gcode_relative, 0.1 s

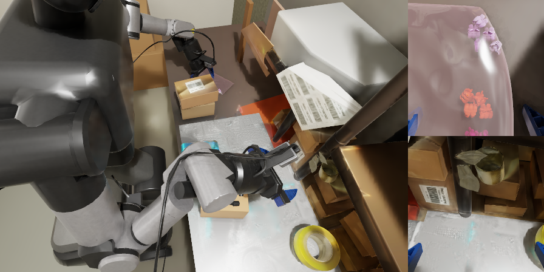R 433 -226 267, 80 10 -60, 15 -99 3, 102. L 354 420 14, 35 -37 -86, -73 -68 0, 90. Camera 180 -392 807, 10 51 -85, 98 -19 0

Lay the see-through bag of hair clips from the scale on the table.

T2 G91 G1 X0.0 Y0.0 Z0.0 A0.1 B-0.1 C-0.1 S91.8
